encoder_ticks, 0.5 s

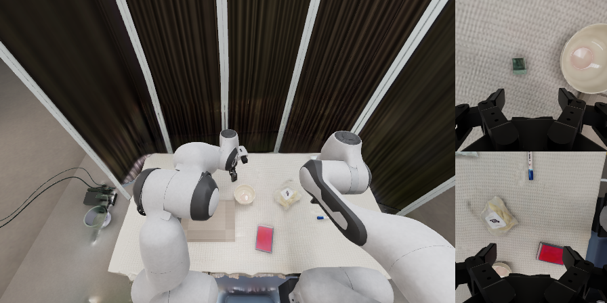R joints 0 -41 -1 -153 1 113 45, 333 -249 315, 1 3 -100, -100 2 -1, 85. L joints -6 20 -10 -121 4 141 6, 553 77 116, 0 -2 -100, -94 -33 1, 70. Camera -63 73 1067, 64 2 -77, -1 -100 -3
2051,1582,2035,309,2059,3328,2564,85,1974,2271,1929,670,2095,3648,2116,70

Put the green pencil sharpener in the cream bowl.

2051,1582,2035,309,2059,3329,2564,85,1948,2338,1944,749,2116,3631,2072,70
